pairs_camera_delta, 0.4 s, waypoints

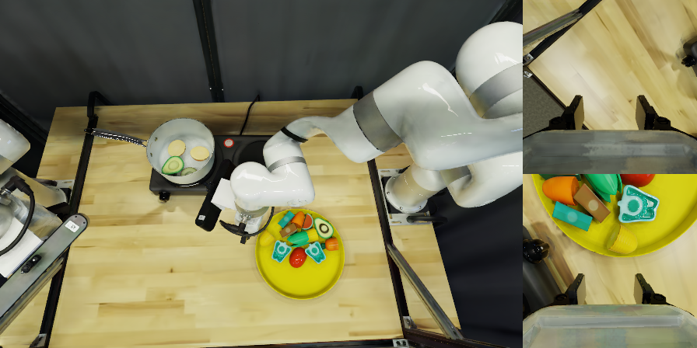R -20 129 818, 0 41 91, -34 86 -38, 59. L -399 139 592, -1 40 92, 57 -75 33, 59. Camera 886, 1 -40 -91

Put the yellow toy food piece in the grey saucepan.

R: position x=+36 y=+41 z=+8 rotation rx=+0.0 ry=-0.1 rz=+0.1 grip=+1 | L: position x=+0 y=+0 z=+0 rotation rx=+0.0 ry=+0.0 rz=-0.1 grip=+1
